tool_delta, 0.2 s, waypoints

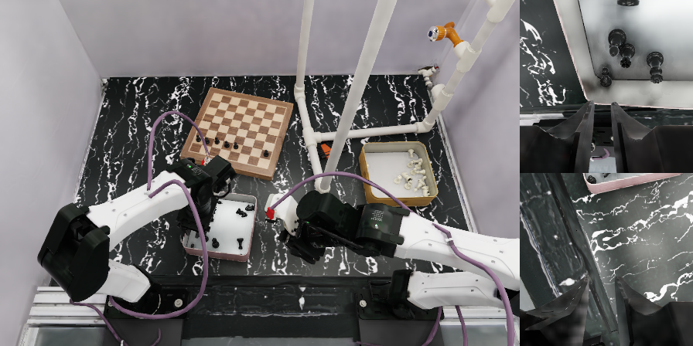R 72 802 285, -59 78 22, 34 0 94, 25. L -170 881 351, -13 98 15, 95 17 -27, 16. Camera 969, -1 86 51, 100 1 0

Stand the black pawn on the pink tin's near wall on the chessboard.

R500500500500501499499 L489501542500501493499
